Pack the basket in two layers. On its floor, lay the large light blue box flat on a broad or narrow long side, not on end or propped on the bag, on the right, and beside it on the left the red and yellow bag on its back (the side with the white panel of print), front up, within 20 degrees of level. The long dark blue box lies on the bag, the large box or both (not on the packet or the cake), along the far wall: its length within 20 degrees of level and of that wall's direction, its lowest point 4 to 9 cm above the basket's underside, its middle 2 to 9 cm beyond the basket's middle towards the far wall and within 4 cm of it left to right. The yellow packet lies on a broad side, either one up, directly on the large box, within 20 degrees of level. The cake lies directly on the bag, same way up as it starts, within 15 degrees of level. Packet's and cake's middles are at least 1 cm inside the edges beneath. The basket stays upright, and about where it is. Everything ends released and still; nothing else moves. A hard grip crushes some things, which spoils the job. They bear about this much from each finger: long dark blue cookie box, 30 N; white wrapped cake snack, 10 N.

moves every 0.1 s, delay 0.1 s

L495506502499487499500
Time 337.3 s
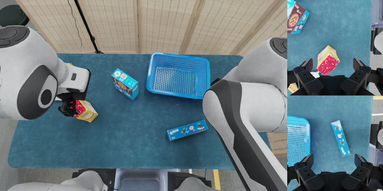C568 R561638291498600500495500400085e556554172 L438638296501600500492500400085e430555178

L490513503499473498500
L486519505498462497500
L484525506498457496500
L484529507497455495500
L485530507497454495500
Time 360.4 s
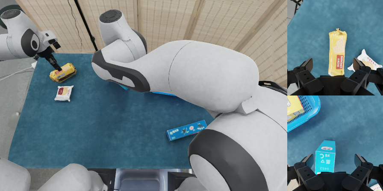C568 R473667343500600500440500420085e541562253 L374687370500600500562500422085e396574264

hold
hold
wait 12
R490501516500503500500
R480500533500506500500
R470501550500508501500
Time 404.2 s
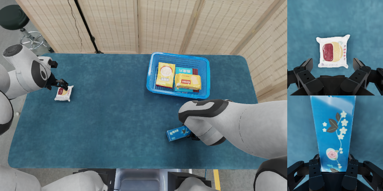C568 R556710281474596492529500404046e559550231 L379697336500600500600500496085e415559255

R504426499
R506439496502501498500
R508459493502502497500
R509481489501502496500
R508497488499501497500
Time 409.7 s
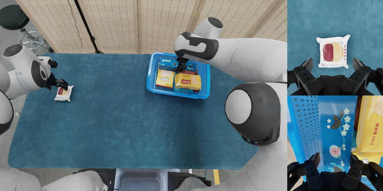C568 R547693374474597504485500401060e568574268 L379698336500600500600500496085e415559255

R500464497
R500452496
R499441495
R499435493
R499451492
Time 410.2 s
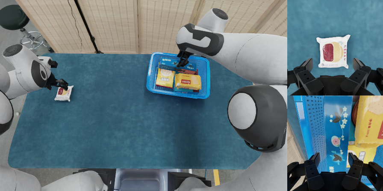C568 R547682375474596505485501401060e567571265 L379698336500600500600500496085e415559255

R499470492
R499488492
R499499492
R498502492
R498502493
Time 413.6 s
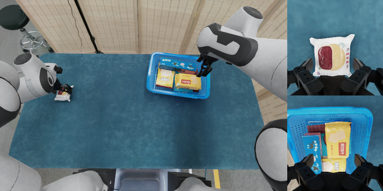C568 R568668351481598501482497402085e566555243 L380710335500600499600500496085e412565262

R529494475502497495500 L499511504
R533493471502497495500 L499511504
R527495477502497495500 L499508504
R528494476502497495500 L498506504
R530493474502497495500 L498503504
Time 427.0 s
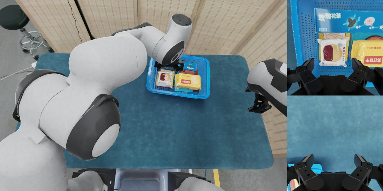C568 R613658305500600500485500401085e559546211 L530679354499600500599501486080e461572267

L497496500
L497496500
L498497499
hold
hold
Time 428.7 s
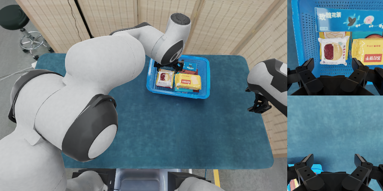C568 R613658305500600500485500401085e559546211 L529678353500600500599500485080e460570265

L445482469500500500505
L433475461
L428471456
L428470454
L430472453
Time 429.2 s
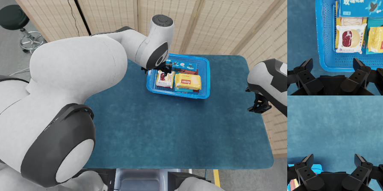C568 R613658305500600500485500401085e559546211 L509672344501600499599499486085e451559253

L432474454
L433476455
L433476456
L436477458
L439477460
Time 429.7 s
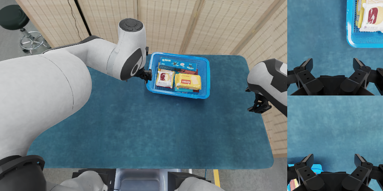C568 R613658305500600500485500401085e559546211 L487665331500600499599500485085e442550235

L452480467
L463483472
L478489481
L489493488
L495496493
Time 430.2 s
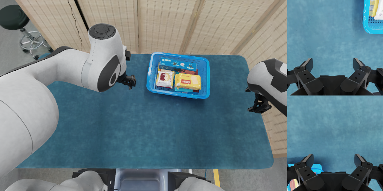C568 R613658305500600500485500401085e559546211 L471659322500600501599500486085e437546219

L498497496
L498497497
L498497497
L498497497
L499496498
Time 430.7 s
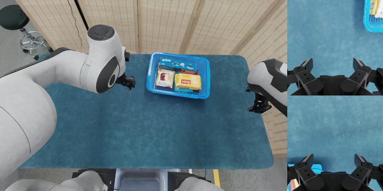C568 R613658305500600500485500401085e559546211 L471659320500600501599500485085e436546218

L499496499
L500497500
hold
hold
hold
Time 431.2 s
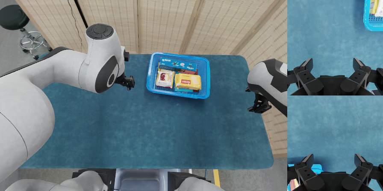C568 R613658305500600500485500401085e559546211 L470658320500600500599500485085e436546217

hold
hold
hold
hold
hold
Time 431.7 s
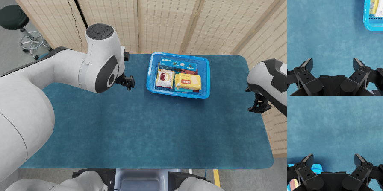C568 R613658305500600500485500401085e559546211 L470658320500600500599500485085e436546217

hold
hold
hold
hold
hold
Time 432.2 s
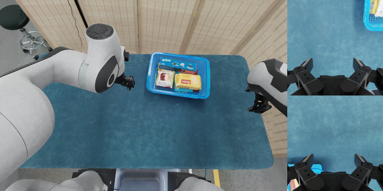C568 R613658305500600500485500401085e559546211 L470658320500600500599500485085e436546217

hold
hold
hold
hold
hold
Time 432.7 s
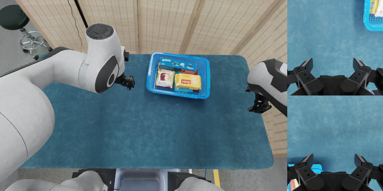C568 R613658305500600500485500401085e559546211 L470658320500600500599500485085e436546217

done
